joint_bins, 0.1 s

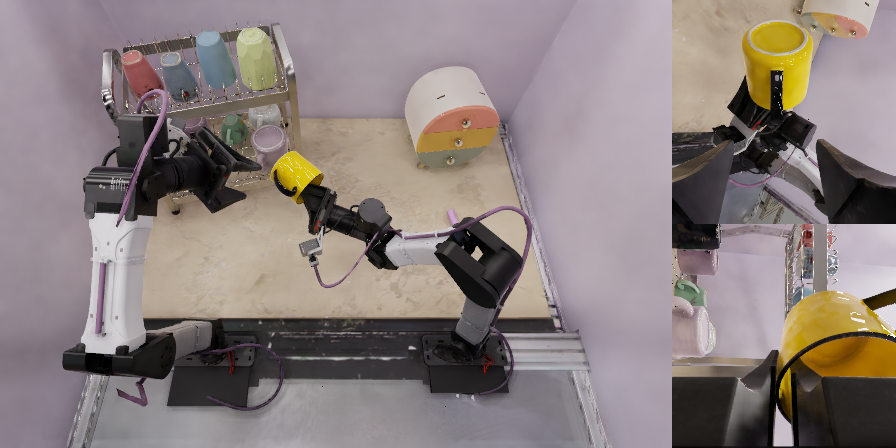R joints 48 102 47 63 -23 -98, 318 93 247, 33 94 12, -22 -4 98, 8. L joints -3 70 98 -72 28 -57, 250 183 378, 60 -51 -61, 36 -51 78, 68. Camera -169 15 954, 49 -1 -87, 0 -100 1

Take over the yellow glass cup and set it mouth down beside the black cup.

128 128 128 128 128 128 0 115 128 115 144 118 121 195
